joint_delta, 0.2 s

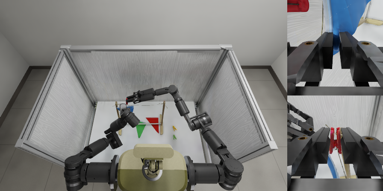R joints -25 103 72 -34 76 76 -64, 525 162 525, -3 94 -35, 98 -3 -18, 16. L joints -132 -114 147 -108 19 144 39, 473 218 468, 53 22 -82, -83 -8 -55, 8. Camera -124 26 1543, 56 2 -83, 1 -100 -1

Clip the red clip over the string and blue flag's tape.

R507504504518499497488499 L497503493506497491500492
